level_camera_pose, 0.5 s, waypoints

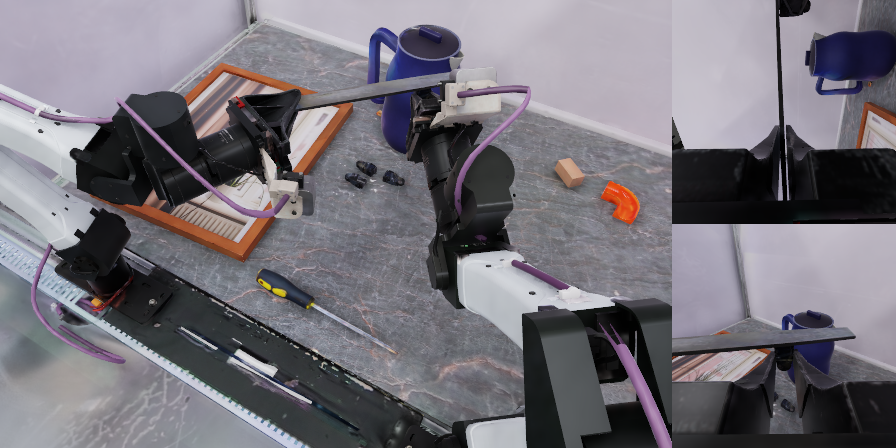R 115 426 546, -13 -30 95, 99 0 14, 18. L -52 415 524, 83 -1 56, 1 100 0, 5. Camera 716, 0 78 62, 100 0 0
R529607387487470595599500514018 L487604381583499556501600500005

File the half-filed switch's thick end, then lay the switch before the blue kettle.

R528619387485483597599499515000 L487595381583500556500600501000
